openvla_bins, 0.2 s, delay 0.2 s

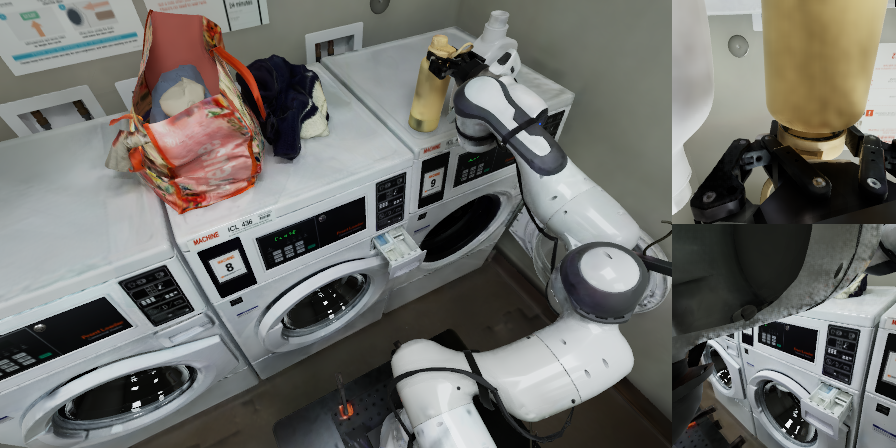R 280 -461 896, -44 -72 54, -90 33 -30, 69. Camera 642, 0 -63 -78

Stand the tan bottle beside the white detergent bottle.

128 128 129 129 128 127 255
